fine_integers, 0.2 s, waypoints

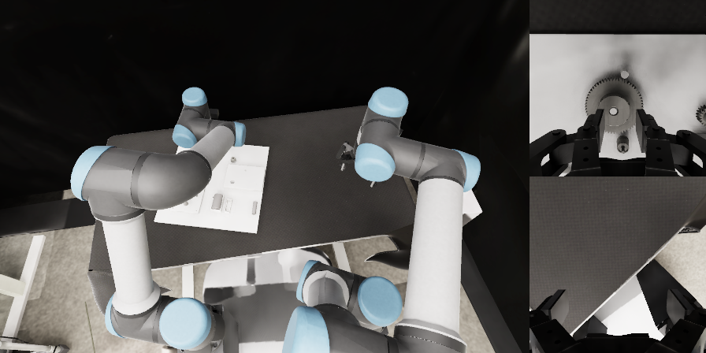R 323 -254 306, -2 0 -100, -68 -73 1, 85. L 648 211 57, -1 1 -100, -22 -97 0, 29. Camera -118 43 1085, 51 -3 -86, -10 -99 -2
32311,-25440,30643,29159,-11437,-201,8491,64789,21132,5737,-31153,3533,175,2895

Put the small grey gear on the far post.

32308,-25439,30639,29159,-11437,-202,8489,64991,20915,6519,-31119,3550,22,2819
